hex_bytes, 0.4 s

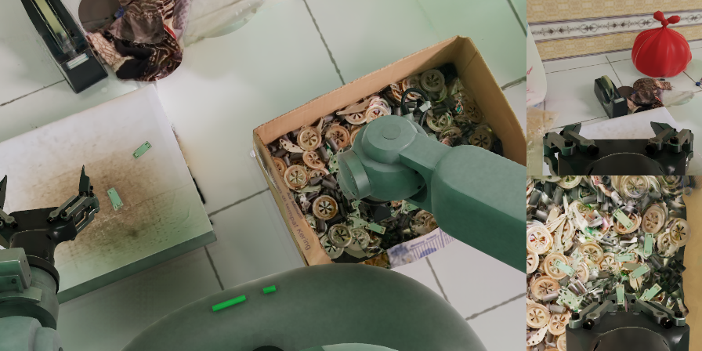R 146 1240 213, -1 100 0, 41 0 -91, 10. L -276 1034 214, -9 61 79, 99 -1 13, 97. Camera 1272, 0 98 20, 100 0 0

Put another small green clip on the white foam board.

7977CF63080880A7EEFF5800800800800800800000
